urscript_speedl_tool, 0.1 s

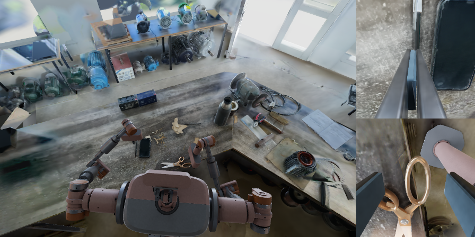R 108 1336 481, -14 99 -3, 22 0 -98, 56. L -304 1310 619, 0 100 1, 100 0 4, 0. Camera 1388, 1 84 54, 100 -1 0

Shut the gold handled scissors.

speedl(in_tool([0.015, 0.010, 0.036, 0.00, 0.00, 0.00]), a=5) # right
rq_move(72) # right
speedl(in_tool([0.000, 0.000, 0.000, 0.00, 0.00, 0.00]), a=5) # left
rq_move(255) # left
